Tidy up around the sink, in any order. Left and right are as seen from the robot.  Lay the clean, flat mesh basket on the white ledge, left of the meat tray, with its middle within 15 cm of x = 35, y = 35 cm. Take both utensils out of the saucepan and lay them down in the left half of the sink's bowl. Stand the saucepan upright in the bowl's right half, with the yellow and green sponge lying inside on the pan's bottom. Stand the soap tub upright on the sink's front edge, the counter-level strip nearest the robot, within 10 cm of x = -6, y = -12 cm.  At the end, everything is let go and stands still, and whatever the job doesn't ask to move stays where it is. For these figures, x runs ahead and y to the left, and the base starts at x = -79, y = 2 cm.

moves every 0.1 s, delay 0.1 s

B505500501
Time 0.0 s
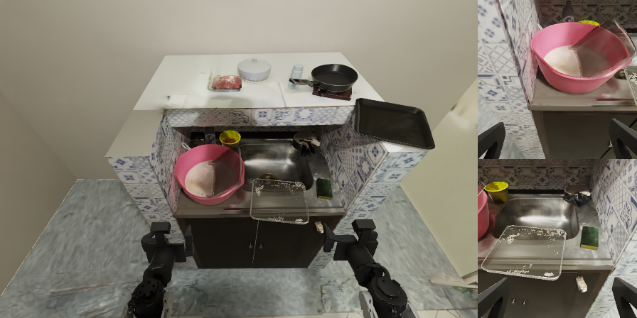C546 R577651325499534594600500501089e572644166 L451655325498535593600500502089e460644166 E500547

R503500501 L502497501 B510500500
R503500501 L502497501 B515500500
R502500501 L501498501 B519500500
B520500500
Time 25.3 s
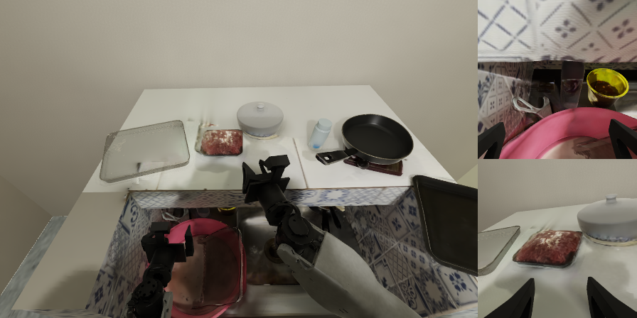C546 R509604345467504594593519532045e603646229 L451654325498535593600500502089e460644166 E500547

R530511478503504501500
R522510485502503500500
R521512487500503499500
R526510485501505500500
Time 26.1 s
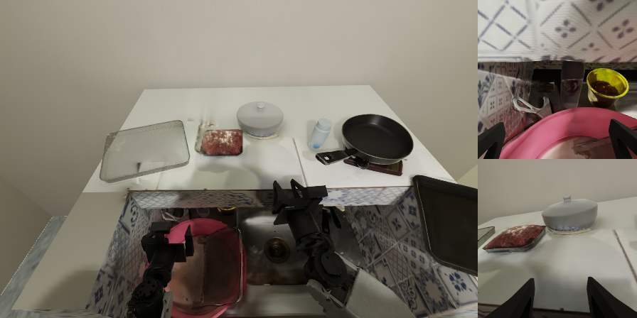C546 R529610334478498598596518522045e615643208 L451654325498535593600500502089e460644166 E500547

R532518485499506499500
R521513489499504498500
R517519489497503498500e504496474
R522521488497504498500e502495470
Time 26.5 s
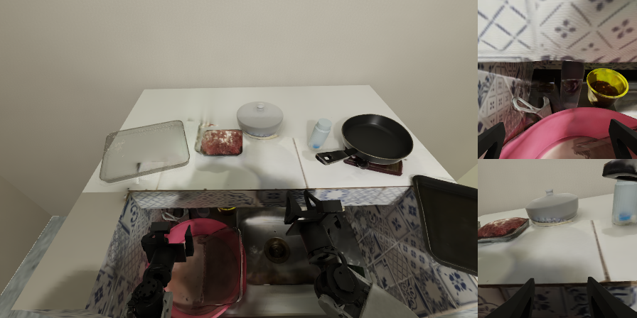C546 R538615329484499599597517516045e621639200 L451654325498535593600500502089e460644166 E500547

R529524487497505498500
R517521489496503499500
R515522491495502498500
R520525492495503498500
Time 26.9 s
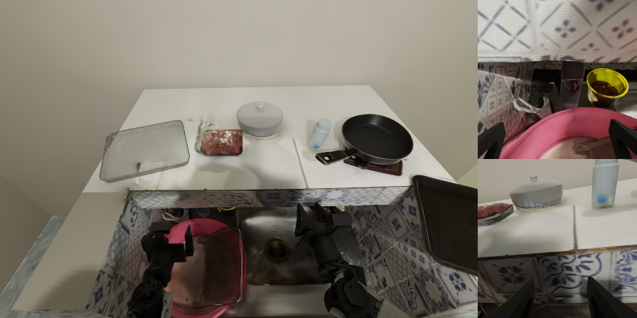C546 R546623325489504599598515510045e623637190 L451654325498535593600500502089e460644166 E500547

R526529492495504497500e502493475
R517521493496503498500e496497479
R511528491493502498500
R512532492492502498500
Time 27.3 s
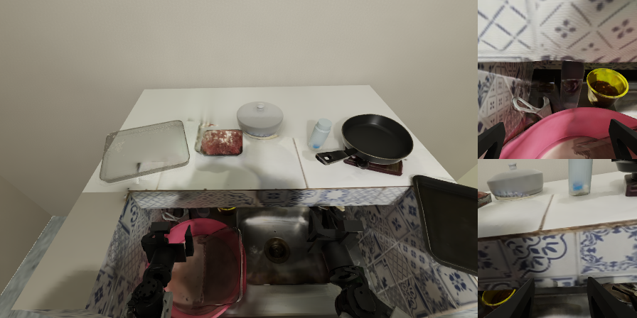C546 R554630323494508599599513505045e624634184 L451654325498535593600500502089e460644166 E500547

R520533494493503497500
R515523497495502497500e498497488
R513524496494502497500e495499487
R514531494492502498500
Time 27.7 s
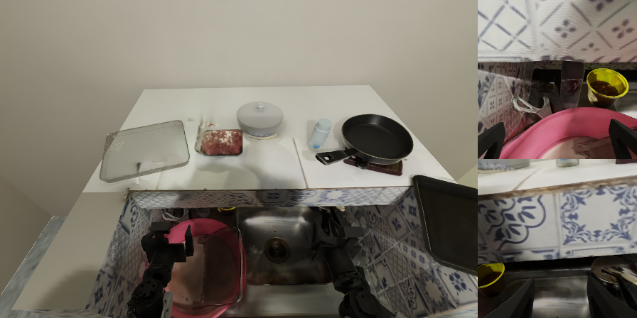C546 R560639322498516599600509501045e625633180 L451654325498535593600500502089e460644166 E500547

R517536494491502497500
R511527495494501498500
R513524498494502498500e496500494
R516529499492503498500e493502494
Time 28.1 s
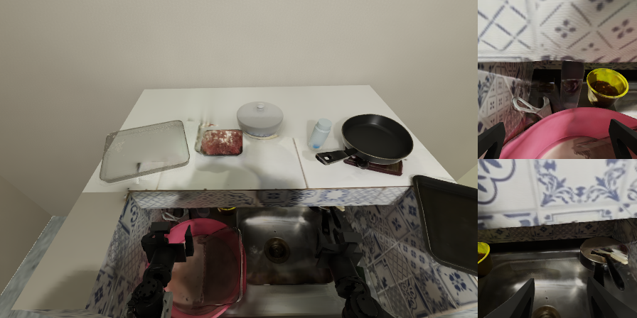C546 R565650320501525597600506498045e625632177 L451654325498535593600500502089e460644166 E500547

R518535499491504498500
R510525498494502499500
R511525502494503499500
R515529506492504499500
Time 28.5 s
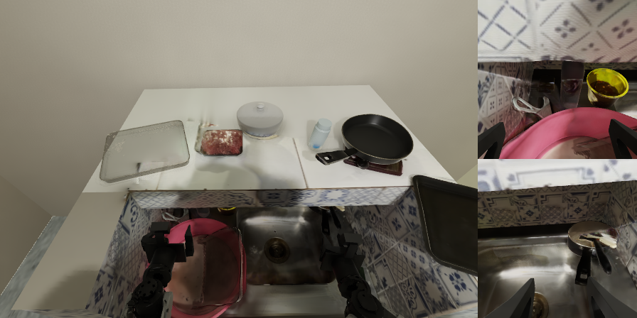C546 R571660321505533594600503493045e623633177 L451654325498535593600500502089e460644166 E500547

R516533509491505499500
R512522507494504499500e487509502
R510517513495504500500e482512506
R510523516493506501500
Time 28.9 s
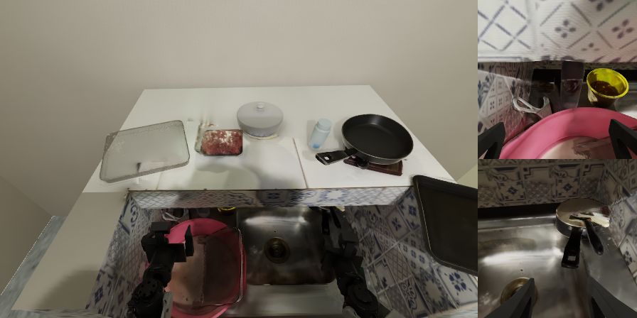C546 R577672323511543590599500488045e619635178 L451654325498535593600500502089e460644166 E500547

R511526522492507502500
R508518516495504501500
R508514518494504502500
R511519522490506502500e475516522
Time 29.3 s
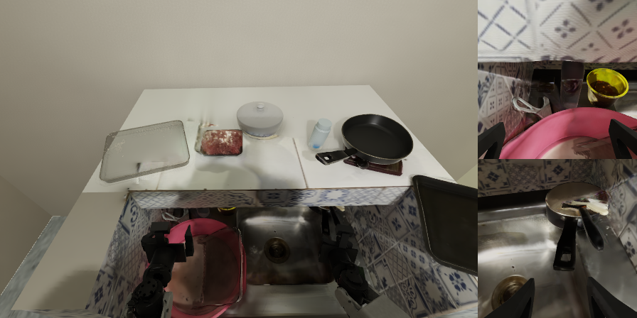C546 R580680329516551584598500481045e612641184 L451654325498535593600500502089e460644166 E500547

R511518524490507503500e470518524
R506513525490506504500
R505510522489505504500
R505506521491504504500
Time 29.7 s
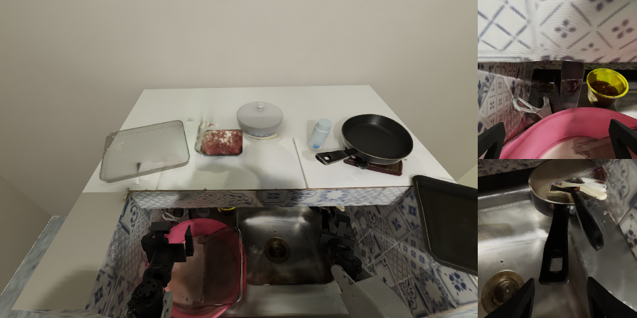C546 R584688336520565573596500474045e604646193 L451654325498535593600500502089e460644166 E500547

R505500517495503502500e480509518
R502503511495502502500e480508514
R500505509494502503500
R499507507494502503500
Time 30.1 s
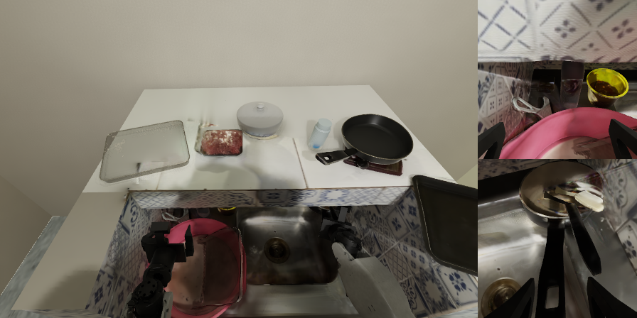C546 R587687344522571567595500469045e597649201 L451654325498535593600500502089e460644166 E500547

R502504507495502502500
R502501508496502502500
R503500509496502501500
R501502508496501501500
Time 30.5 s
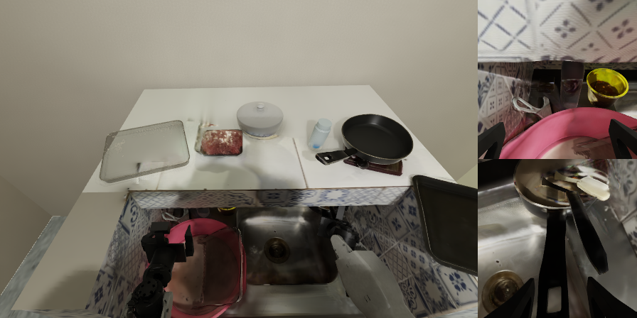C546 R587690345521576561595500467045e594650205 L451654325498535593600500502089e460644166 E500547

R499503506497501502500
R500502503
hold
hold
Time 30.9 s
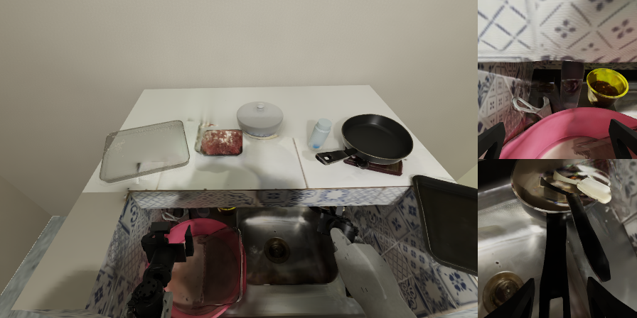C546 R587690347521578559594500466045e592651209 L451654325498535593600500502089e460644166 E500547

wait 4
R500509503497500501500
R501517506494499502500
R502520510495499502500
R503517512
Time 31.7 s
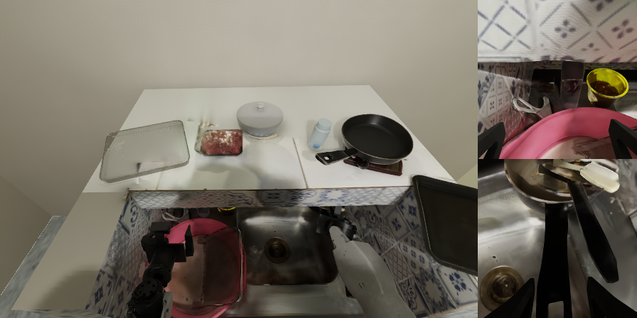C546 R587695348519582554594500467045e591651211 L451654325498535593600500502089e460644166 E500547

R502514510
R502512506
R501506504499500500460
R502501503500500499460
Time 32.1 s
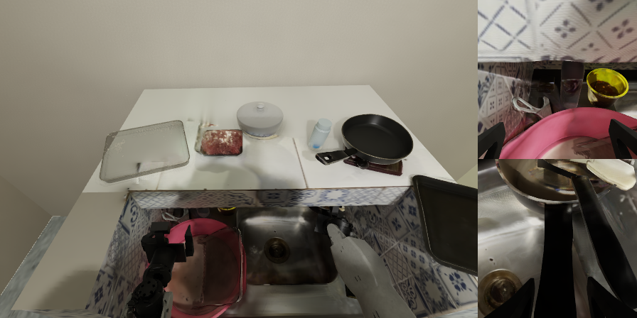C546 R588701351518583552594501467039e591651215 L451654325498535593600500502089e460644166 E500547

R500498503501500500469e506499502
R502498502501500500469e506499501
R502498502500500499469
R501490499502500498490
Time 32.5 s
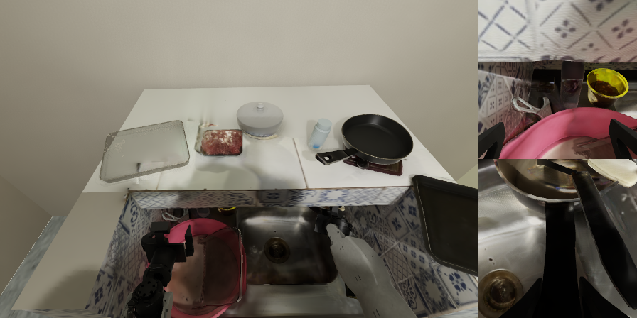C546 R588702351518583552594500467032e592651215 L451654325498535593600500502089e460644166 E500547

R499482498505500498490
R498478491505500498490
R494472490506500498490
R498480495505500498490
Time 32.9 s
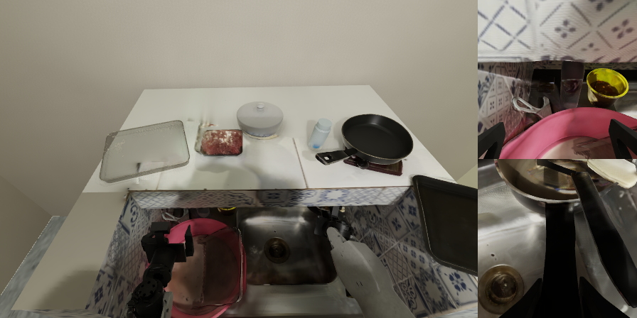C546 R586699347518582553595500468032e592651212 L451654325498535593600500502089e460644166 E500547

R501486503504501499490
R504490506503501499490
R503490506503501499490
R503490506503501499490
R503490506503501499490
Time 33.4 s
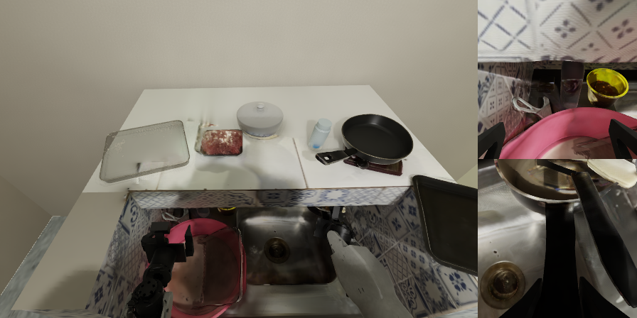C546 R585697345519582555595500468032e592651209 L451654325498535593600500502089e460644166 E500547

R503492506503501499490
R502494504
R502497502
hold
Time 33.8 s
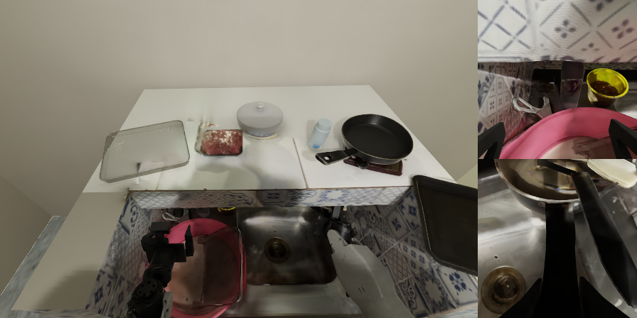C546 R586695347520580557594500467032e592651209 L451654325498535593600500502089e460644166 E500547

hold
hold
R490501495
R480502490
R469503485500502501490
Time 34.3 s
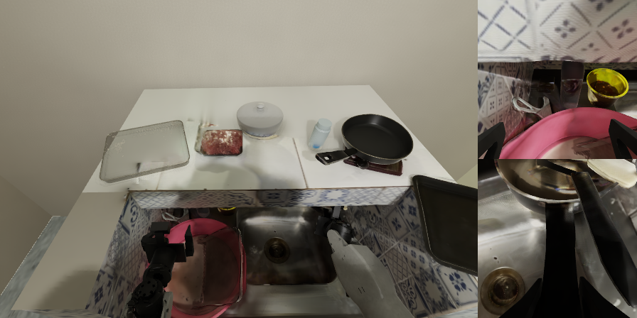C546 R585694346521579557594499466032e591651208 L451654325498535593600500502089e460644166 E500547

R461506481e465506483
R464507482499501502490
R464507482
R465506482500501501490
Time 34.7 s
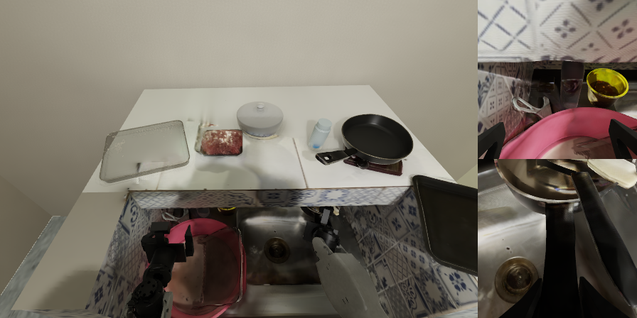C546 R572695341522580557593500464032e581652203 L451654325498535593600500502089e460644166 E500547

R473504484e463501483
R473510483500502500490e458501483
R465518481499503501490
R465518483498501502490
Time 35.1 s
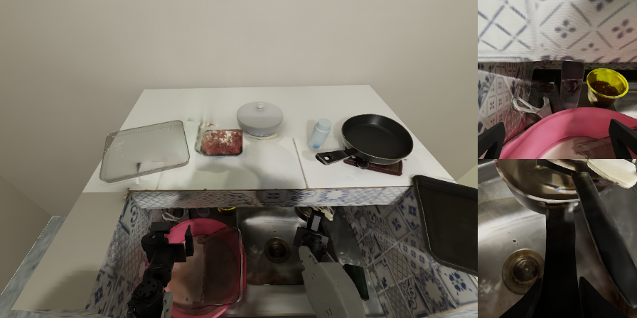C546 R565696336526578557592498461032e571653198 L451654325498535593600500502089e460644166 E500547

R472525485498500502490
R480530488e478498490
R491527490e479498492
R491531489
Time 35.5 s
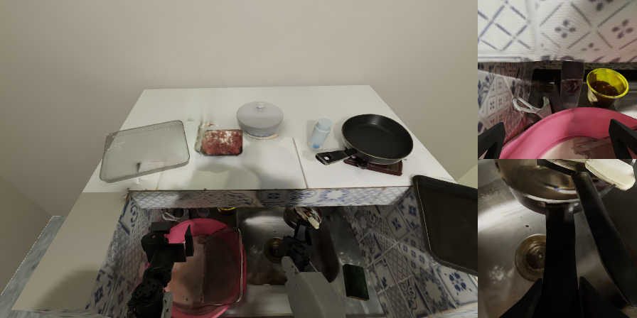C546 R555705331525578557592499460032e563652195 L451654325498535593600500502089e460644166 E500547

R487535493
R490528495
R495528496
R496531499e494500505
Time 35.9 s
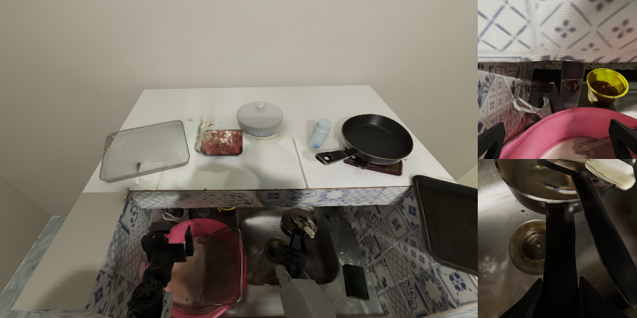C546 R552716328525579555592499460032e561652195 L451654325498535593600500502089e460644166 E500547

R497527499e495500505
R497528496
R495530498
R494531499499500501490
